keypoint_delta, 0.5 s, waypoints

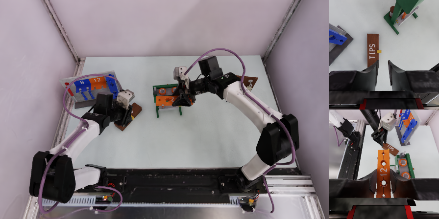R 28 714 472, -91 41 -3, -3 -1 100, 38. L -185 853 466, 44 70 57, 81 -4 -58, 28. Camera 960, -1 86 51, 100 1 0

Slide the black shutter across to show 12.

R482478540501500523502501448 L501489494551422510569422518
